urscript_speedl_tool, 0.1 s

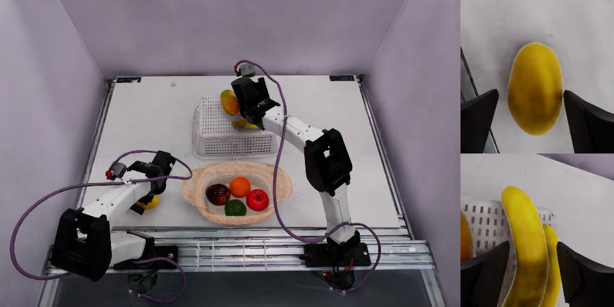R 81 799 698, 13 45 88, 94 -35 3, 56. L -326 899 359, -67 72 20, 31 2 95, 80. Camera 959, -2 86 50, 100 2 0

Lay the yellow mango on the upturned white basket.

speedl(in_tool([0.000, 0.000, 0.000, 0.00, 0.00, 0.00]), a=5) # right
rq_move(83) # right
speedl(in_tool([-0.034, 0.005, 0.035, 0.00, 0.00, 0.00]), a=5) # left
rq_move(12) # left
